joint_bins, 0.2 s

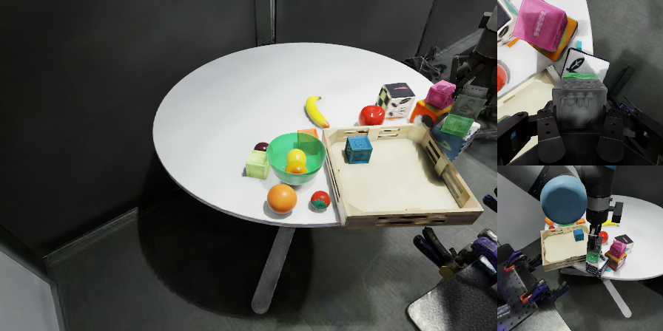R joints -214 -79 124 -135 -90 25, 453 -147 176, 0 0 -100, -86 -51 0, 45. Camera 142 553 587, 65 -26 -71, -44 -89 -8

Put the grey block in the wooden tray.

131 121 125 138 128 128 16
